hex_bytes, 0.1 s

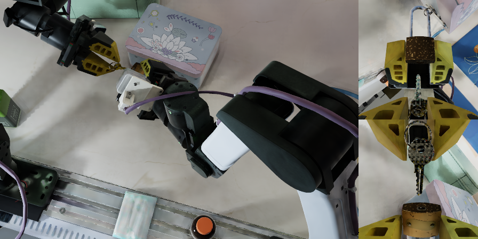R -76 630 394, -55 20 81, 53 -67 52, 29. L -125 590 390, 86 38 -35, 51 -66 55, 14. Camera 701, 0 91 42, 100 0 0

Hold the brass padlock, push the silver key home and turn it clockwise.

800800800800800800FFF81080180D800800800E12
